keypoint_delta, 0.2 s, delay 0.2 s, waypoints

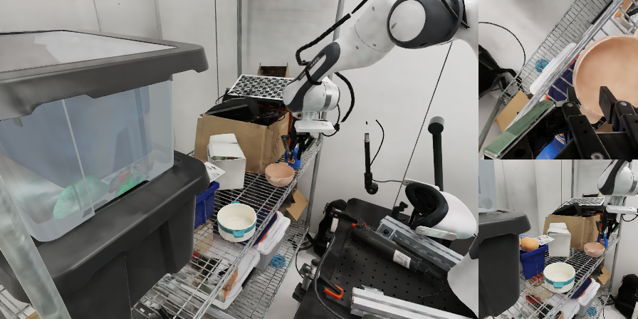R 220 535 971, -10 100 -2, -98 -10 -19, 29. Camera 650, 0 49 87, 100 0 0

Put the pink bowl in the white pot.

R500538502504500501496500499
